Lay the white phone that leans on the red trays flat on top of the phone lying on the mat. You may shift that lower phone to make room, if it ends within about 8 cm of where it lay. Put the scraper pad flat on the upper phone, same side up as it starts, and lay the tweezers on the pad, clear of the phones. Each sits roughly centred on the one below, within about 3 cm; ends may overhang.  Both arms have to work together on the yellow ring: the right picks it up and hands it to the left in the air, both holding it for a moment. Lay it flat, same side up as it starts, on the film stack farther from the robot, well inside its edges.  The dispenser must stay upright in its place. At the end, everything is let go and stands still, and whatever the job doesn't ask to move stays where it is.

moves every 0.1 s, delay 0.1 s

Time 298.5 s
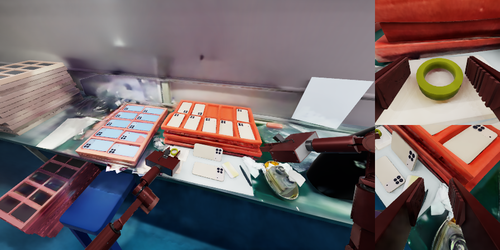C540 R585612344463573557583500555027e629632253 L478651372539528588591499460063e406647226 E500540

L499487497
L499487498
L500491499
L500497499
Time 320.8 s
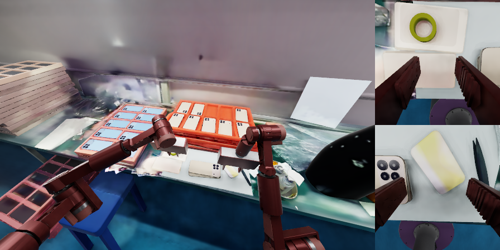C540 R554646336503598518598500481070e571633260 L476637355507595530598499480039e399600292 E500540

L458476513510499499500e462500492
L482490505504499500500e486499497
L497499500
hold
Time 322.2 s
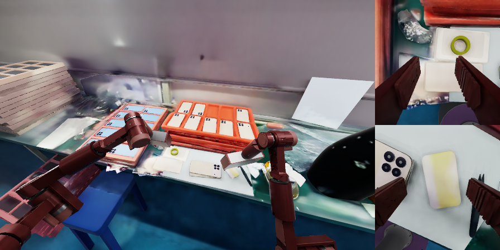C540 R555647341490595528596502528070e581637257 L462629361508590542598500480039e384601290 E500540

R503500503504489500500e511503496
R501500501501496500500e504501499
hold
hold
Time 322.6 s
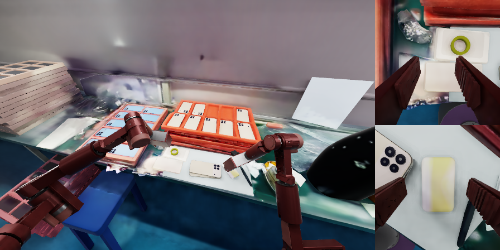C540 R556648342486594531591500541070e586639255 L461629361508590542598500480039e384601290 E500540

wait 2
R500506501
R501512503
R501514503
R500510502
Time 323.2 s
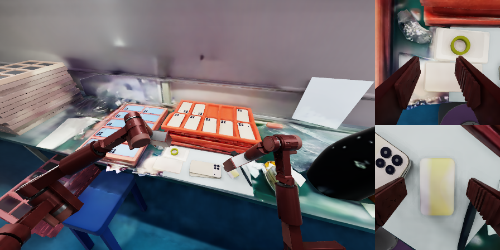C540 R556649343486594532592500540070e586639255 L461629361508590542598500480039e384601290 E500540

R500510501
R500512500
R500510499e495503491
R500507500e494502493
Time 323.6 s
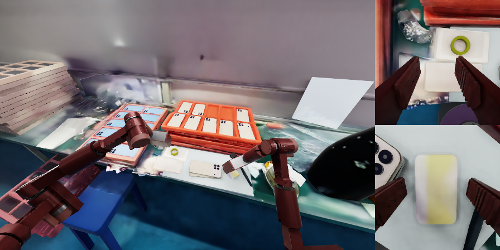C540 R556654343486594532592500540070e586640252 L462629361508590542598500480039e384601290 E500540

R500506500
R500506500
R500503500500500500477
R500501500500500500477
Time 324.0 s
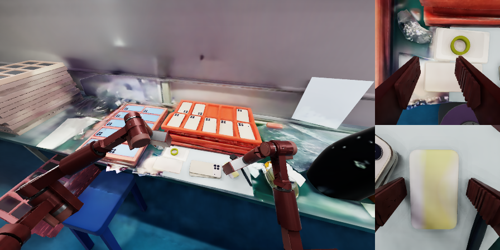C540 R557657344486594532591500540063e586641250 L462629361508590542598500480039e384601290 E500540

R501500500500500500492
R500500500500500500495
R500501500500500500495
R500500500500500500495
R500494500500500500505
R500488500
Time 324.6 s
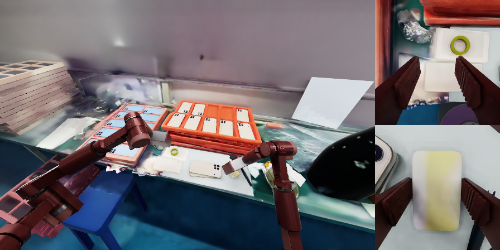C540 R557657344486594532591500540054e585641250 L462629361508590542598500480039e384601290 E500540

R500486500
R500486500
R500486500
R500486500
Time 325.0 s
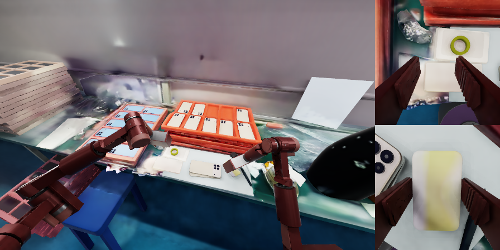C540 R557652343486594531591500541053e585640253 L462629361508590542598500480039e384601290 E500540

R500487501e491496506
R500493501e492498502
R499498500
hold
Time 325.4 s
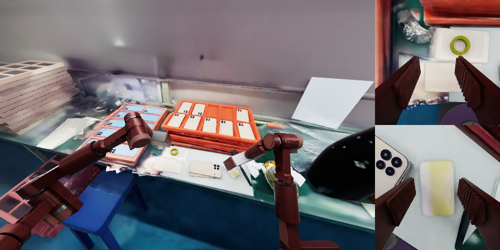C540 R557648343486594531591500540049e583638255 L462629361508590542598500480039e384601290 E500540

hold
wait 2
R501506500500498500522
R501512499500496500522
R501514499500495500506
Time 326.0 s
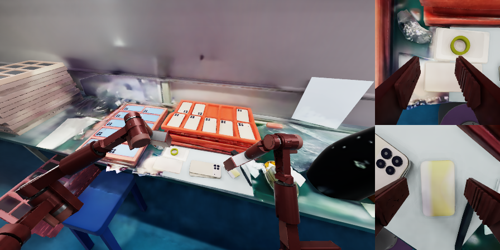C540 R556649343485594531591500542068e583639255 L462629361508590542598500480039e384601290 E500540

R501508499
R501508499
R500512500
R500510500
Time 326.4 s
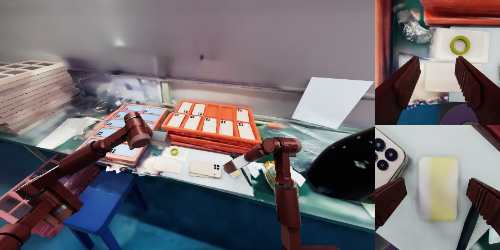C540 R556653343484594531589500545071e584640252 L462629361508590542598500480039e384601290 E500540

R500506500
R500506500e494502495
R500506500e494502494
R500504499500500500477
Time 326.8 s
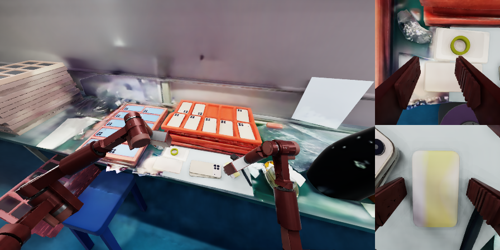C540 R557656343484594531589500545071e584641250 L462629361508590542598500480039e384601290 E500540

R500501499500500500477
R500500500500500500492
R500500501500500500495
R500500500500500500495
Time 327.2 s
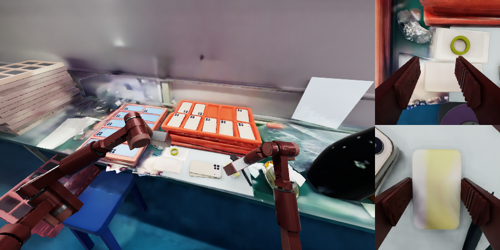C540 R557657343484594531589500545054e583641250 L462629361508590542598500480039e384601290 E500540

R500500500500500500495
R500496500500500500505
R500493500
R500490501
R500487500
R500486500
R500486500
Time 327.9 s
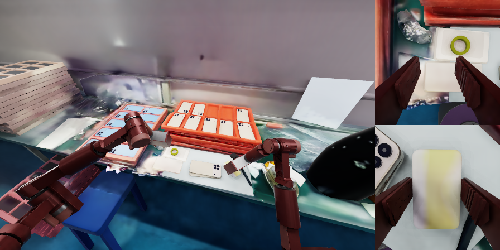C540 R557653343484594531589500546054e583640252 L462629361508590542598500480039e384601290 E500540

R499485501
R499488501
R500494500
Re494499499
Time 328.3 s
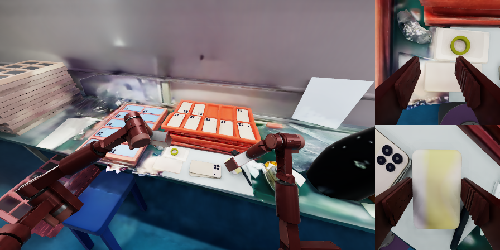C540 R557648343484594531589500546054e582638255 L462629361508590542598500480039e384601290 E500540

Re494500499
hold
hold
hold
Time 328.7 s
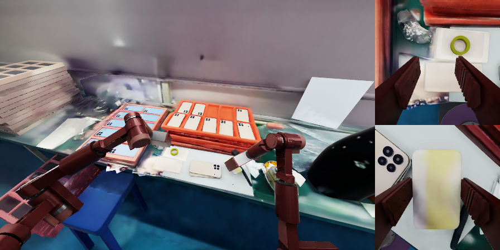C540 R557647343484594531589500546053e580638255 L462629361508590542598500480039e384601290 E500540

R496500501500502500500e496499500
R485502502499507500500e488498501
R472504502497512500500e478495502
R461503502497515500500e470493502
R455500502498518500500e466491501
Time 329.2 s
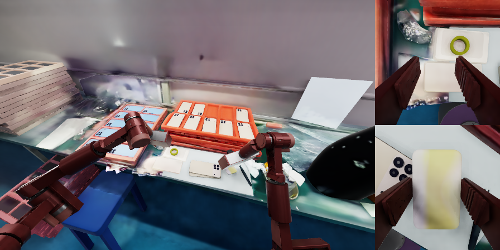C540 R549648344488595530595501532053e574637255 L462629361508590542598500480039e384601290 E500540

R451497501500519500500e464489500
R453495500502518499500e465489499
R459493499502516499500e470489498
R468492499502512499500e476490499
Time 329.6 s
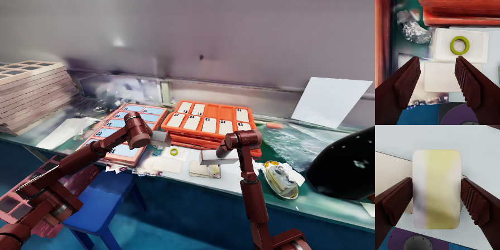C540 R529647344498595533600501504053e561633255 L462629361508590542598500480039e384601290 E500540

R481494499502506499500e486494499
R493498500e495498499
R499500500
hold
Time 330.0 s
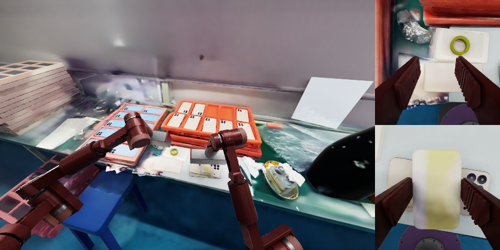C540 R522645344501594535600500496053e554630255 L462629361508590542598500480039e384601290 E500540

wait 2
R500506500
R501511500
R501512500
R501509500e515505504
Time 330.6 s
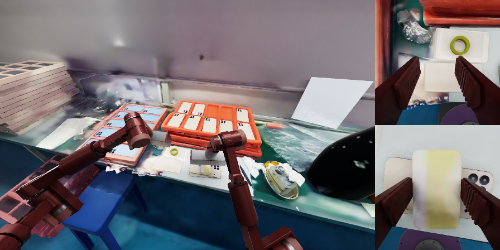C540 R522647344501594535600500496053e555631254 L462629361508590542598500480039e384601290 E500540

R500507499e516505506
R502506500
R501505500
R500505500
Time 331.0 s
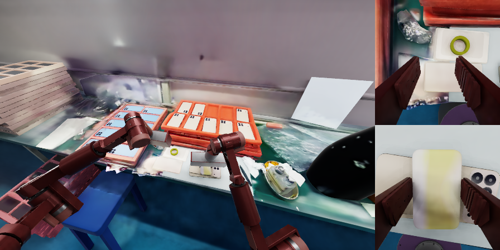C540 R522650344501594535600500496053e559633255 L462629361508590542598500480039e384601290 E500540

R500503500500500500514e507502503
R500501500500500500514e506501504
R501500500500500500505
hold
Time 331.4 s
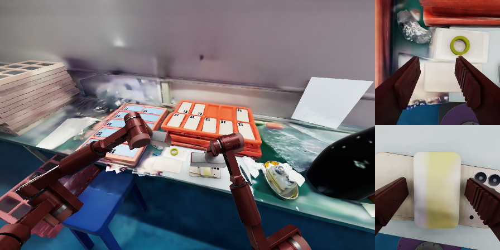C540 R522652344501594535600501496067e561633255 L462629361508590542598500480039e384601290 E500540

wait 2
R500494500
R500488500
R499486500
R500486500
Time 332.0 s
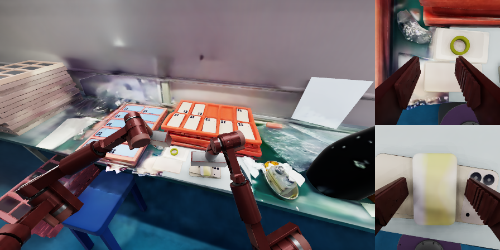C540 R523650344502594534600500495067e561632257 L462629361508590542598500480039e384601290 E500540

R500486500e503495511
R499490501e505496509
R499495501
hold
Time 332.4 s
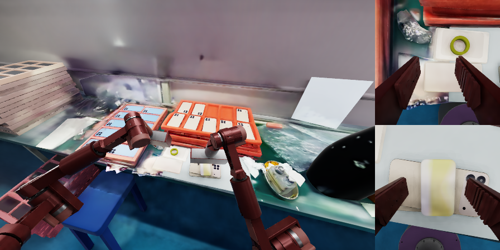C540 R522644344501594535600500496067e561630260 L462629361508590542598500480039e384601290 E500540

hold
hold
R506501500499500499500e502501500
R522504501497497498500e508502502
R541506502494494498500e516503504
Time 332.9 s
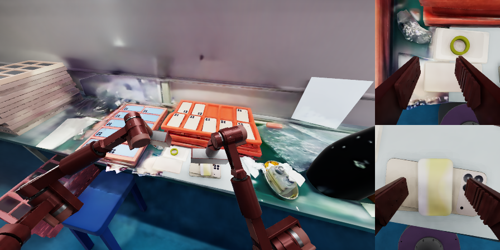C540 R524645344502594533600499497067e562631260 L461629361508590542598500480039e384601290 E500540

R557507502492493498500e522503506
R566507499491492499500e525503506
R568505496491491500500e527503506
R567503495492491500500e528502506
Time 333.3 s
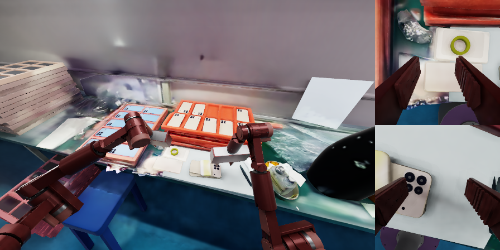C540 R550647344501598522599497510067e571632263 L462629361508590542598500480039e384601290 E500540

R558501493493492501500e525501505
R544500493495494502500e520501504
R526500496498497501500e512501501
R510500499e504500500
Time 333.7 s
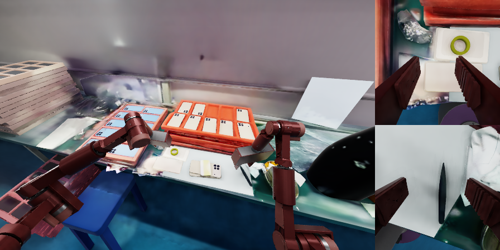C540 R572648342498599513598500521067e581632265 L462629361508590542598500480039e384601290 E500540

R502500500
hold
hold
hold
R501503495503500501463
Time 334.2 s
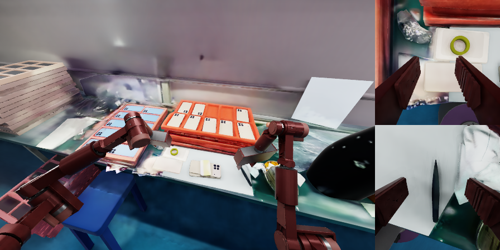C540 R573648342498599513598500521067e582633264 L462629361508590542598500480039e384601290 E500540

R501507491506500502463
R501508491505500501485
R502508491505500501500
R501508490506501502500
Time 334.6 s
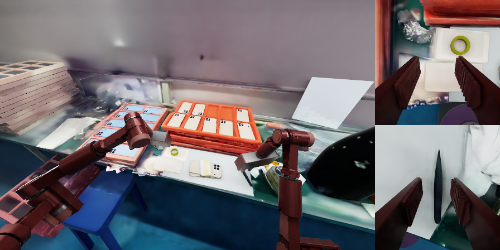C540 R573650338496598520598500522032e582637257 L461629361508590542598500480039e384601290 E500540

R501508490505501501500e492510475
R501510495e492506483
R500512498
R500510499
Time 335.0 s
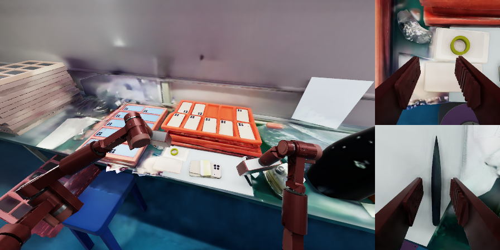C540 R574654335495596526598500521031e581641249 L462629361508590542598500480039e384601290 E500540

R499507500
R500506500
R500505500
R500503500500500500477
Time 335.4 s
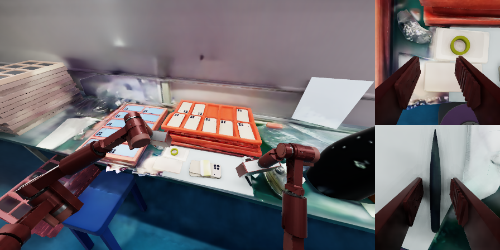C540 R575656335495596526598499521031e581642247 L462629361508590542598500480039e384601290 E500540

R500501500500500500476
R499500500500500500493
R500500500500500500495
R500500500500500500495
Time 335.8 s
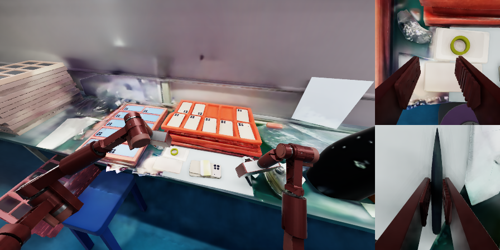C540 R574657335495596526598500521013e580642246 L462629361508590542598500480039e384601290 E500540

R500500500500500500495
R500497500
R500493500
R500489500
R500487500
R500486500
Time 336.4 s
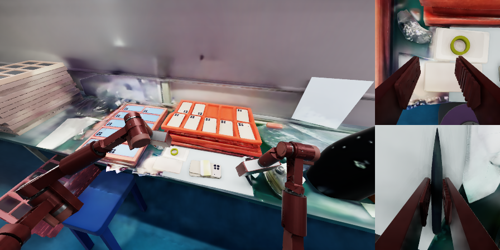C540 R574655335495597526598500521013e580641248 L462629361508590542598500480039e384601290 E500540

R500486500
R500492501e493497504
R499492501e492496505
R499487500
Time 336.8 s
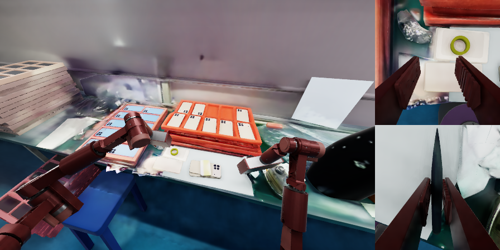C540 R574650336495597526598500521013e579639251 L462629361508590542598500480039e384601290 E500540

R500485500
R500486500
R500492500
R499498500
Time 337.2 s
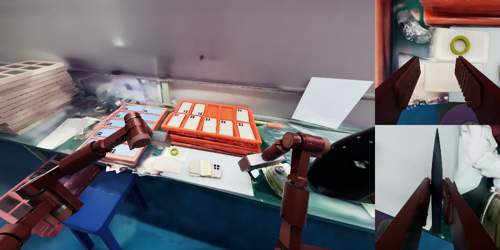C540 R574644336495596526598500521013e578638255 L462629361508590542598500480039e384601290 E500540

hold
hold
R489501504500501501490e494498502
R460503511499503502490e479493505
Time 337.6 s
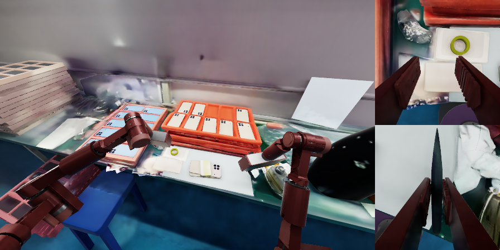C540 R574644336495596526598500520013e577637255 L462629361508590542598500480039e384601290 E500540

R427503516498505501490e463487508
R405500516499506500490e454482509
R401496512501505499490e453479507
R417494506502504499490e460481504
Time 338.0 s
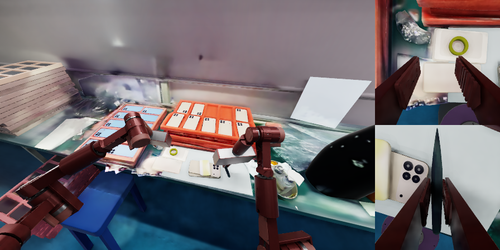C540 R542645342496597525599501511013e563632258 L461629361508590542598500480039e384601290 E500540

R447495502e475487502
R479498500e490494501
R496499500
hold
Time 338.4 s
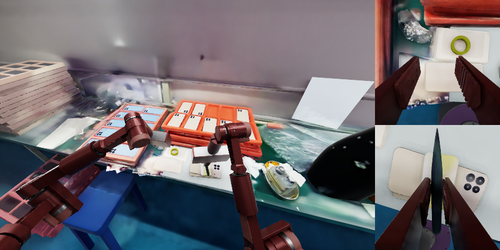C540 R522643342496596526600501510012e553627258 L462629361508590542598500480039e384601290 E500540

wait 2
R501506500
R501511500
R501512499
R500510500e514506503
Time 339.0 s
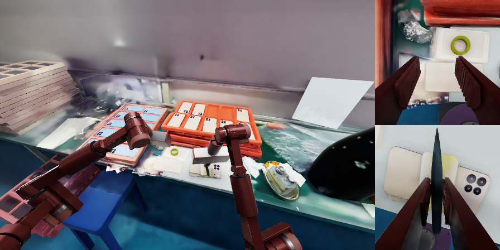C540 R523646343497596527600501509012e554628257 L462629361508590542598500480039e384601290 E500540

R500507500e516505506
R502505500
R500505500
R500505500
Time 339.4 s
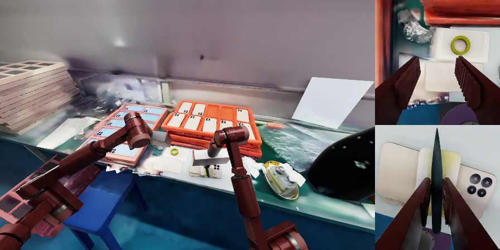C540 R523649343497596527600501509012e558630258 L462629361508590542598500480039e384601290 E500540

R500503499500500499522e507502503
R500501500500500499522e507501504
R500500501500500500508
hold
